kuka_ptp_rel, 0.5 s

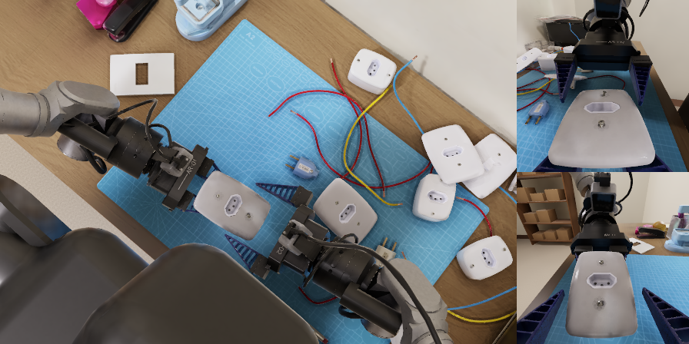R joints -48 -43 86 -83 8 -38 -46, 226 73 97, -16 97 -18, 99 16 -1, 102. L joints -15 61 -63 -85 -5 -51 56, 219 103 81, 17 -97 -17, -98 -18 6, 37. Camera 152 -17 1127, 14 11 -98, 64 -77 0

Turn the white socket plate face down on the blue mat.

R: PTP_REL {A1 -0.47, A2 2.69, A3 0.43, A4 1.31, A5 -0.01, A6 0.78, A7 0.83}
R: GRIP(67.9)
L: GRIP(19.5)
